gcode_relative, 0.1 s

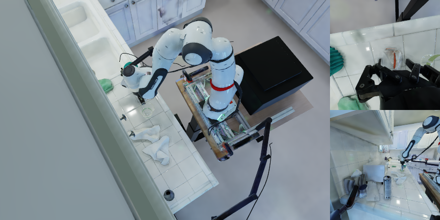R 379 -294 9, -10 3 -99, 11 99 2, 87. Camera 523 327 1351, -17 -33 -93, -89 46 0

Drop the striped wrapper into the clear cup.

G91 G1 X0.0 Y0.0 Z0.0 A0.0 B0.0 C0.0 S86.6
